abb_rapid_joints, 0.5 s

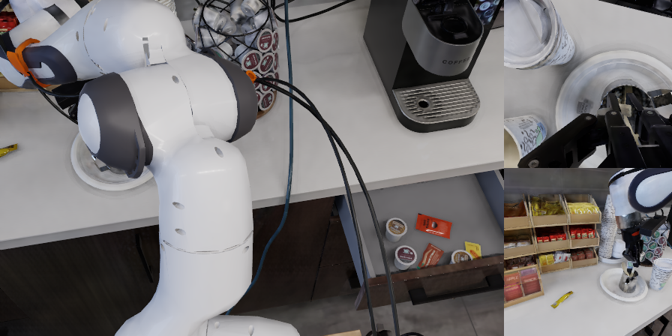R joints -10 32 35 -97 -28 103 16, 562 154 148, -23 -27 -93, -34 92 -18, 14. Camera -212 -27 1107, 55 -8 -83, -14 -99 0
MoveAbsJ [-9.9,32.2,35.0,-96.5,-27.9,102.7,16.1], vmax, fine, tool0;
g_MoveTo 13.9;

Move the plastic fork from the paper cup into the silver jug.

MoveAbsJ [-10.8,30.7,35.5,-96.4,-27.0,101.6,14.9], vmax, fine, tool0;
g_MoveTo 18.7;
